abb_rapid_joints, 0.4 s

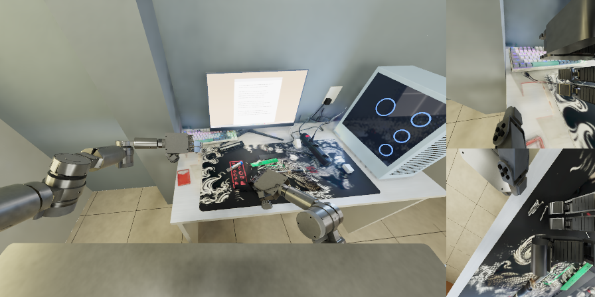R joints -114 113 -130 126 -18 -56 143, 370 -198 37, -19 -21 -96, -97 -8 21, 59, tips -60 -58 142, -74 -124 140, -51 -145 140, -6 -90 64. L joints -139 -87 -157 2 -21 -75 -12, 613 196 75, 38 22 -90, 57 -82 4, 89, tips -60 65 141, -78 163 130, -56 190 129, -11 105 32. Torso joints 28. Base. Camera 57 -1 686, 69 -1 -72, 0 -100 1
T_ROB_R: MoveAbsJ [-114.1,113.2,-130.2,125.9,-18.0,-56.1,143.2], vmax, fine, tool0;
T_ROB_R: g_MoveTo 58.8;
T_ROB_R: Set_thumb [-60.1,-57.8,142.3];
T_ROB_R: Set_index [-73.6,-123.7,140.3];
T_ROB_R: Set_middle [-51.2,-145.0,139.6];
T_ROB_R: Set_ring [-5.6,-90.0,64.0];
T_ROB_L: MoveAbsJ [-138.9,-86.8,-157.4,2.3,-21.0,-74.7,-11.9], vmax, fine, tool0;
T_ROB_L: g_MoveTo 88.8;
T_ROB_L: Set_thumb [-60.1,64.6,140.6];
T_ROB_L: Set_index [-77.9,163.1,130.3];
T_ROB_L: Set_middle [-56.5,189.9,128.9];
T_ROB_L: Set_ring [-10.9,104.6,32.5];
Set_torso [27.8];
Set_base [0.0,0.0,0.0];

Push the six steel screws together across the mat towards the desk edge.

T_ROB_R: MoveAbsJ [-104.5,100.8,-123.5,125.1,3.0,-58.7,139.9], vmax, fine, tool0;
T_ROB_R: g_MoveTo 61.1;
T_ROB_R: Set_thumb [-60.1,-57.9,142.2];
T_ROB_R: Set_index [-73.4,-123.3,140.1];
T_ROB_R: Set_middle [-51.2,-145.1,139.6];
T_ROB_R: Set_ring [-5.6,-89.9,63.8];
T_ROB_L: g_MoveTo 90.5;
T_ROB_L: Set_thumb [-60.0,65.1,140.4];
T_ROB_L: Set_index [-77.8,162.9,130.3];
T_ROB_L: Set_ring [-11.0,104.6,32.3];
Set_base [-0.1,-0.1,0.0];
